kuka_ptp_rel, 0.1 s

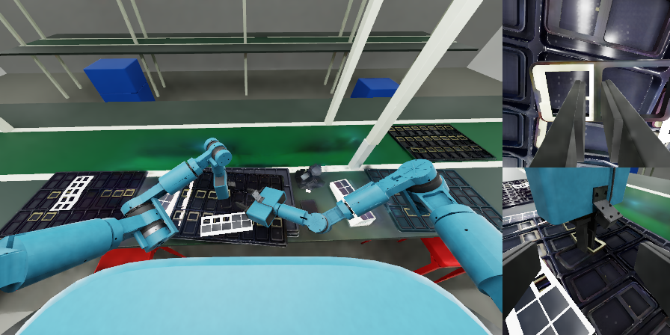R joints 165 -75 -42 104 -36 -46 -58, 441 24 156, 53 76 -38, 82 -58 0, 72. L joints -127 -103 141 -70 -26 103 26, 505 122 71, -7 -5 -100, -99 -15 7, 11. Torso joints 416. Base. Head 0 48. Camera 63 2 770, 66 -1 -75, -1 -100 0

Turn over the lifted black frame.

L: PTP_REL {A1 -0.73, A2 0.21, A3 -0.21, A4 0.44, A5 -1.56, A6 -0.10, A7 -3.53}
L: GRIP(5.5)
